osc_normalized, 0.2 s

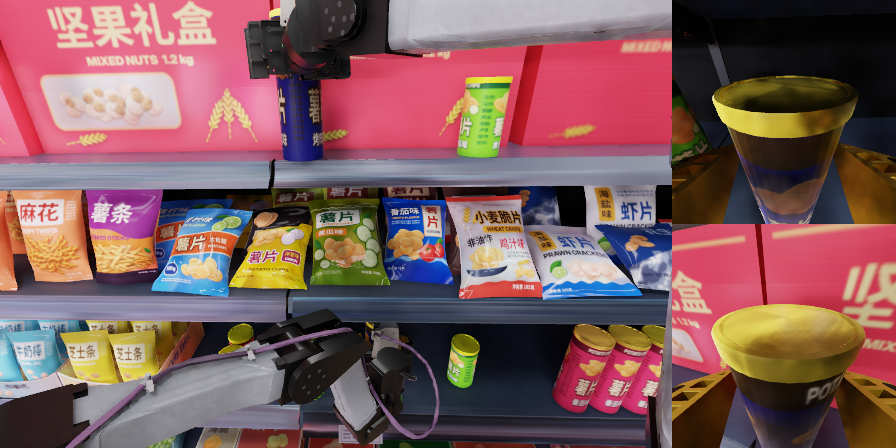R 402 77 424, 96 27 -5, 27 -96 1, 86. L 468 -76 -189, 100 0 -5, 0 -100 -2, 87. Camera -132 -6 385, 91 5 -40, 4 -100 -2

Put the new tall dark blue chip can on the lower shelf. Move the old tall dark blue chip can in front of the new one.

[0.000, 0.000, 0.003, 0.000, 0.000, 0.000, -0.56, 0.000, 0.000, 0.000, 0.000, 0.000, 0.000, -0.56]
